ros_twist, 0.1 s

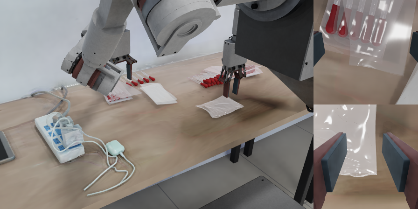R 315 -119 53, -1 0 -100, -2 -100 0, 35. L 573 187 64, 0 1 -100, 18 -98 -1, 77. Camera -372 612 569, 74 -45 -50, -53 -85 -1

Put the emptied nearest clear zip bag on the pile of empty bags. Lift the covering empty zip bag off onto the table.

right_twist: {linear: {x: 0.000, y: 0.000, z: 0.000}, angular: {x: 0.00, y: 0.00, z: 0.00}}
right_gripper: {position: 0.036}
left_twist: {linear: {x: 0.004, y: -0.001, z: 0.003}, angular: {x: 0.04, y: 0.04, z: 0.02}}
left_gripper: {position: 0.078}
